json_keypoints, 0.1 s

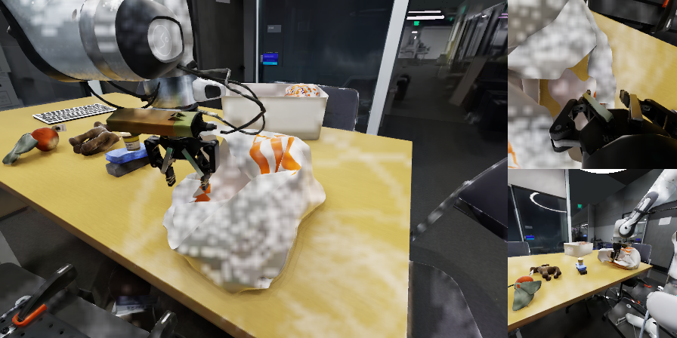R 406 0 70, 5 -1 -100, -22 98 -2, 66. Camera 52 -302 336, 81 36 -46, 41 -91 1
{"arm": {"points": [399.9, 0.6, 190.3, 415.2, -42.5, 71.3, 396.4, 41.7, 69.7]}}

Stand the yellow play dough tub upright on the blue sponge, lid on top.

{"arm": {"points": [399.6, 1.0, 199.4, 415.0, -42.0, 80.4, 396.3, 41.8, 78.7]}}
